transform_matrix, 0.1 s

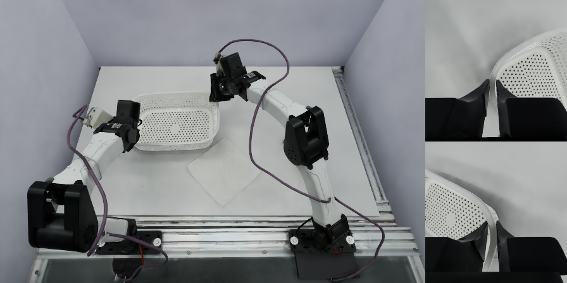R 511 36 106, 53 48 -70, 37 -87 -32, 14. L 322 342 111, 45 52 -73, 87 -42 24, 13. Camera -114 43 856, 50 -1 -87, -1 -100 0
right matrix: 0.761 0.374 0.530 0.511 0.094 -0.872 0.480 0.036 0.642 -0.315 -0.699 0.106; gripper: 0.014
left matrix: 0.179 0.873 0.453 0.322 0.744 -0.422 0.519 0.342 0.644 0.244 -0.725 0.111; gripper: 0.013

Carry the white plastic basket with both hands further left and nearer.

right matrix: 0.741 0.446 0.503 0.507 0.165 -0.846 0.506 0.049 0.651 -0.292 -0.700 0.090; gripper: 0.000
left matrix: 0.137 0.881 0.452 0.316 0.725 -0.400 0.560 0.356 0.675 0.251 -0.694 0.105; gripper: 0.000
